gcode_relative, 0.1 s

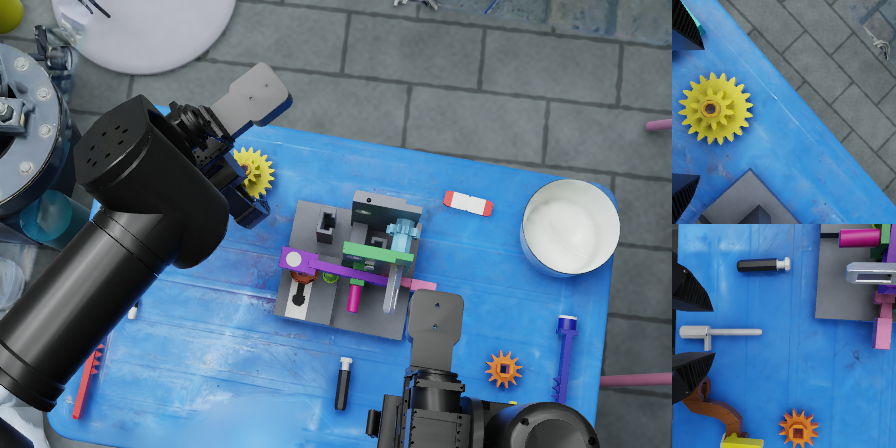R 159 -80 84, -1 1 -100, -11 -99 -1, 34. L 448 121 42, 14 -20 -97, -80 -60 1, 94. Camera 172 0 1089, 21 0 -98, 1 -100 0

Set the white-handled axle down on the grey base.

T1 G91 G1 X3.5 Y-0.4 Z-7.5 A0.0 B0.0 C0.0 S34.9
T2 G91 G1 X0.0 Y0.0 Z0.0 A0.0 B0.0 C0.0 S94.2
